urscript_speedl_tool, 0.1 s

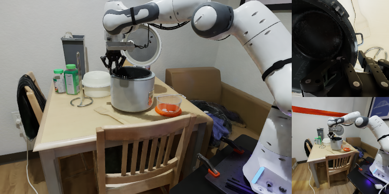R -163 283 962, -3 100 8, -90 1 -44, 29. Camera 506, 2 40 91, 100 -5 0

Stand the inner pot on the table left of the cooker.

speedl(in_tool([0.000, 0.000, 0.000, 0.00, 0.00, 0.00]), a=5)
rq_move(255)
